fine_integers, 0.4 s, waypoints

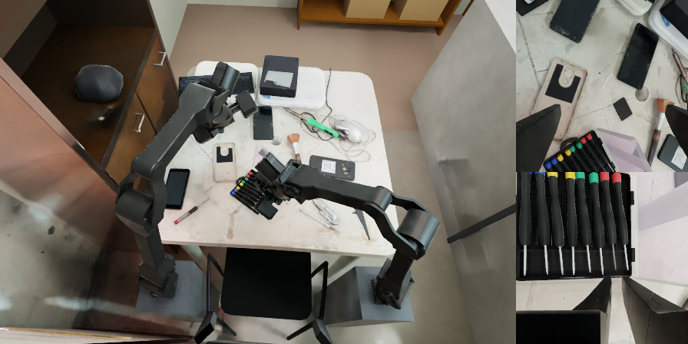R 284 -1 56, 40 17 -90, 78 -58 23, 9. L 425 143 207, 48 -11 -87, 40 -85 33, 86. Camera -116 45 866, 50 1 -87, 3 -100 0
28367,-54,5630,26806,14158,6899,903,42479,14317,20701,27371,7148,6617,8600

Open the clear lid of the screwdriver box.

29958,291,3178,26795,14077,6995,992,42508,14336,20784,27376,7141,6622,7009
